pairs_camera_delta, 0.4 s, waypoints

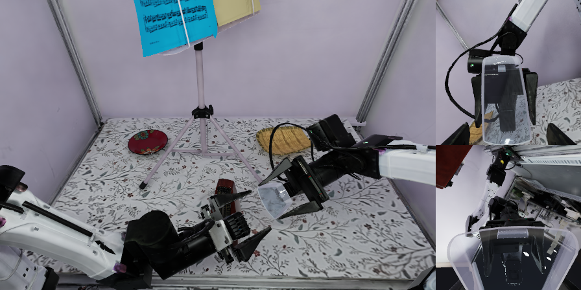R 113 110 512, -88 43 -20, 47 84 -28, 69. L 69 126 470, 89 -39 23, 44 86 -24, 71. Camera 653, -1 -76 -65

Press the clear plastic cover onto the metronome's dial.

R: position x=+0 y=+0 z=+0 rotation rx=+0.6 ry=+0.1 rz=-0.7 grip=-3 | L: position x=+0 y=+0 z=+0 rotation rx=+0.1 ry=+0.1 rz=-0.1 grip=+1
